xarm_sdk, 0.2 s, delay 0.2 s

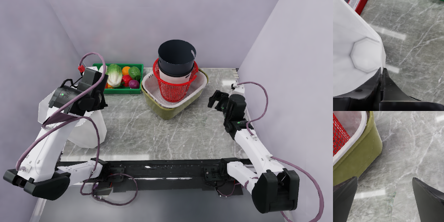R 342 -295 197, 94 -6 -33, -13 -97 -21, 90. L 243 288 313, 63 32 -70, 32 -94 -15, 2. Camera -124 7 864, 51 -3 -86, -2 -100 2
right.set_servo_cartesian([341.9, -294.9, 196.9, -148.2, -67.0, -37.3])
right.set_gripper_position(850)
left.set_servo_cartesian([243.0, 287.7, 312.7, -168.2, -44.0, 10.4])
left.set_gripper_position(17)

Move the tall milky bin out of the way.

right.set_servo_cartesian([342.0, -294.9, 197.1, -148.2, -67.0, -37.4])
left.set_servo_cartesian([232.0, 340.9, 302.9, -171.1, -43.7, 18.5])
left.set_gripper_position(0)
